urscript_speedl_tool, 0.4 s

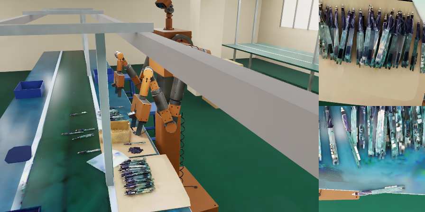R -316 647 2046, -10 99 -5, -35 1 94, 88. L -119 593 1287, -23 97 -8, -34 0 94, 88. Base. Camera 878, 0 34 94, 100 0 0

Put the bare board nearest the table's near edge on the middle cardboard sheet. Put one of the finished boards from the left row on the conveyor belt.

speedl(in_tool([0.000, 0.000, 0.000, 0.00, 0.00, 0.00]), a=5) # right
rq_move(17) # right
speedl(in_tool([0.000, 0.000, 0.000, 0.00, 0.00, 0.00]), a=5) # left
rq_move(16) # left
set_base([0.006, 0.001, 0.000])
